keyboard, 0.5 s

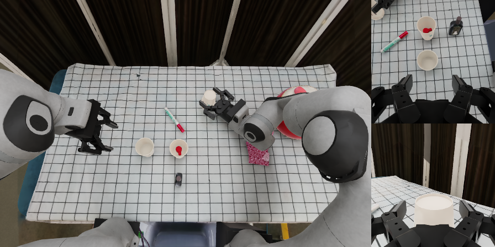R 107 787 432, -71 4 70, 70 -1 71, 85. L -227 605 182, 42 91 -3, -9 0 -100, 64. Camera 853, 1 94 35, 100 -1 0

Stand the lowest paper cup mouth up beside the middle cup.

-
